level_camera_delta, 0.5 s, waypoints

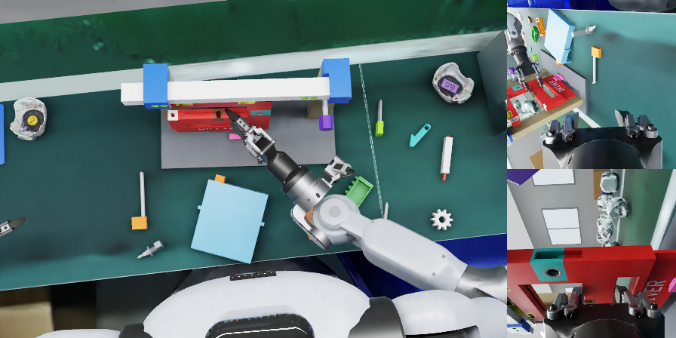R -47 1133 299, -71 0 71, -1 100 -1, 44. L -442 1095 84, 66 56 49, -61 79 -7, 56. Camera 1273, 0 99 17, 100 0 0

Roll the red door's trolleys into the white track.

R502503500500500500513 L500500500500500500501
